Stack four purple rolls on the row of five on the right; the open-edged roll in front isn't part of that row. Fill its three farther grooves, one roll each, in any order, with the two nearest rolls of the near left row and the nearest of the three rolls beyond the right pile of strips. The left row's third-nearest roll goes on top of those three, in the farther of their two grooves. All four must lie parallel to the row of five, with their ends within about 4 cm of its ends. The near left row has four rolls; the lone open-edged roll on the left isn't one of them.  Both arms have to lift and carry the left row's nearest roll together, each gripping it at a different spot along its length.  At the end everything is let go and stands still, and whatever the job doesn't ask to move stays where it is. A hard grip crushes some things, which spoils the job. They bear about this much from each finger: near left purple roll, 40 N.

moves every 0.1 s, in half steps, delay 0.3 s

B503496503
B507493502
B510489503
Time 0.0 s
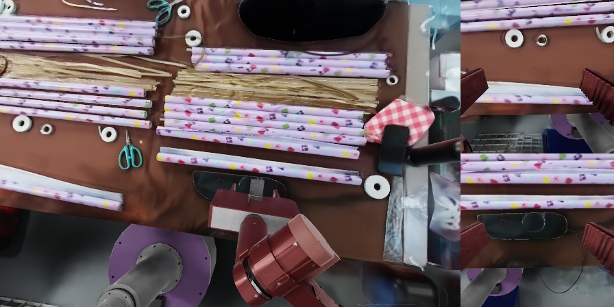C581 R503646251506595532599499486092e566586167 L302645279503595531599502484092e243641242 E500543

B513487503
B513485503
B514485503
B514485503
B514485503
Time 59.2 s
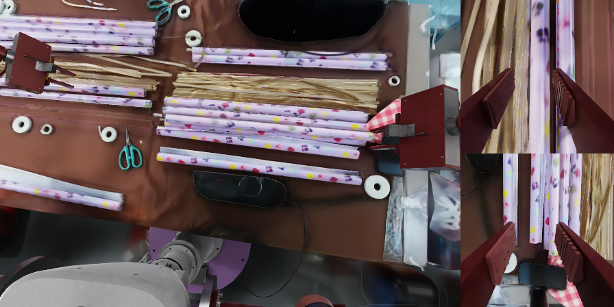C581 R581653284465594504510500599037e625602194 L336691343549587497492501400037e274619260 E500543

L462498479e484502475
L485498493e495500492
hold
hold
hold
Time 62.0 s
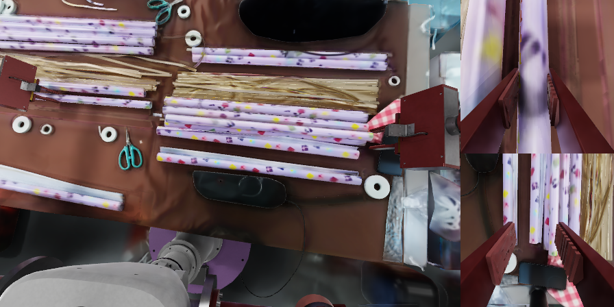C581 R581653284465594504510500599037e625602195 L321704336553585495490501401022e267624251 E500543

L500472502
L500470502
L500470500
L500470500
L500470500
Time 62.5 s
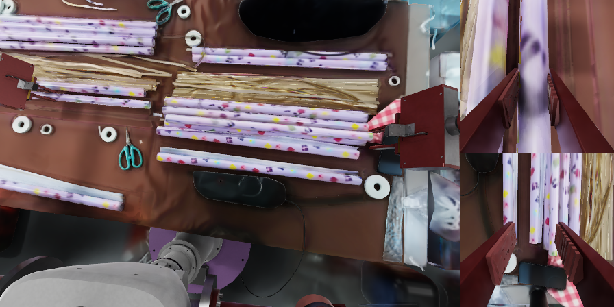C581 R581653284465594504510500599037e625602195 L321699335553585495490500401022e267623251 E500543

L500470502
L500470502
L500470500
L500482500
L500480502
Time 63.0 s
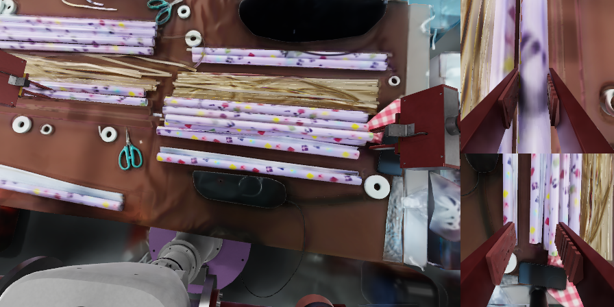C581 R581653284465594504510500599037e625602195 L321692335553585495490500401022e266621250 E500543

L500474500
L500470500
L500478500
L500490502
hold
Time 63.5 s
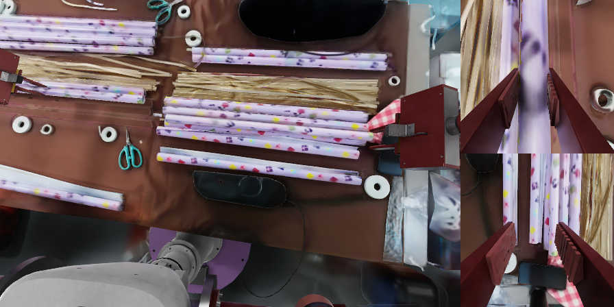C581 R581653284465594504510500599037e625602195 L321685335553585495490500401022e266619250 E500543

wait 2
L508500503e504500506
L531500518e514498521
L565500535e529496544
L602500549498500498500e547496567
L633500556e566494581
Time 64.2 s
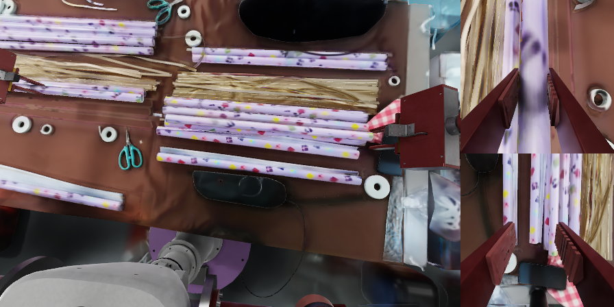C581 R581653284465594504510500599037e625602195 L323684336553585495490500400022e269618254 E500543

L665498560498502500500e585490594
L691496558496502500500e604486599
L714494550e624482599
L733492537e637478590
L748492520500502502500e652476581
